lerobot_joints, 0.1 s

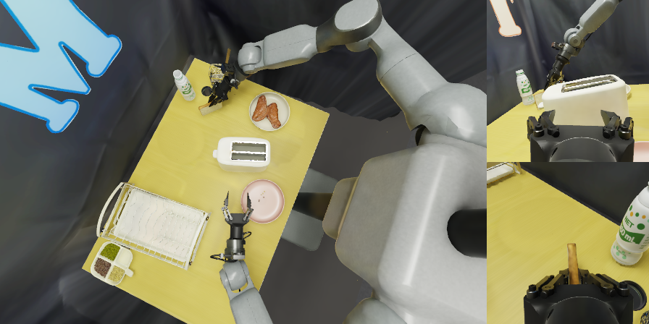R joints 14 45 -83 57 75 -8 -29, 687 -226 79, 46 51 -73, 74 -67 0, 17. L joints 47 -21 25 -102 -35 -26 23, 379 107 176, 38 -90 -20, -92 -34 -19, 80. Camera 364 87 953, 6 -14 -99, -91 -41 0
{"right_j1.pos": 14.0, "right_j2.pos": 45.1, "right_j3.pos": -82.6, "right_j4.pos": 56.7, "right_j5.pos": 75.2, "right_j6.pos": -7.7, "right_j7.pos": -28.8, "right_grip.pos": 19, "left_j1.pos": 47.3, "left_j2.pos": -20.7, "left_j3.pos": 25.1, "left_j4.pos": -101.8, "left_j5.pos": -35.3, "left_j6.pos": -26.4, "left_j7.pos": 23.2, "left_grip.pos": 90}

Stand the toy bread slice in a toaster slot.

{"right_j1.pos": 14.0, "right_j2.pos": 45.0, "right_j3.pos": -82.6, "right_j4.pos": 56.7, "right_j5.pos": 75.3, "right_j6.pos": -7.7, "right_j7.pos": -28.8, "right_grip.pos": 14, "left_j1.pos": 47.3, "left_j2.pos": -20.7, "left_j3.pos": 25.1, "left_j4.pos": -101.8, "left_j5.pos": -35.3, "left_j6.pos": -26.4, "left_j7.pos": 23.2, "left_grip.pos": 89}
